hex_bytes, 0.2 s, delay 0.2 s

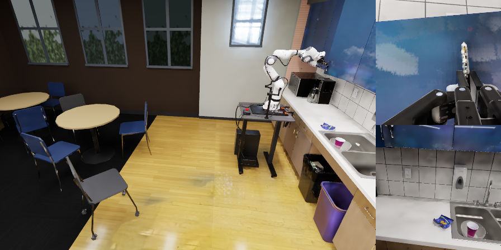R 1672 499 2553, 81 59 2, -2 0 100, 8. Camera 1165, 0 45 89, 100 0 0

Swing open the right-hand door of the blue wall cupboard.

93D70A64076682C797FF7
